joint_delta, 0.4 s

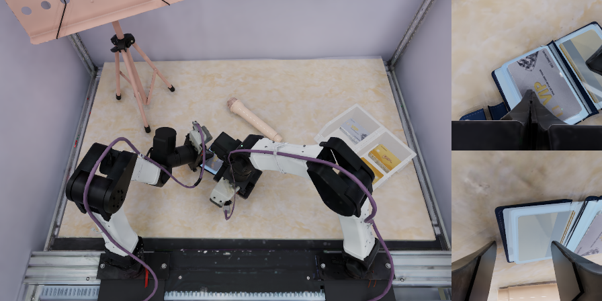R joints 53 115 79 -43 1 -97, 280 2 21, 10 15 -98, 50 85 18, 62. L joints -18 102 33 39 37 20, 345 101 33, 47 -78 -41, -86 -52 0, 0. Camera -158 15 962, 48 3 -87, 1 -100 -3

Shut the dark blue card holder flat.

R499519516500497499501 L500494498480489499500
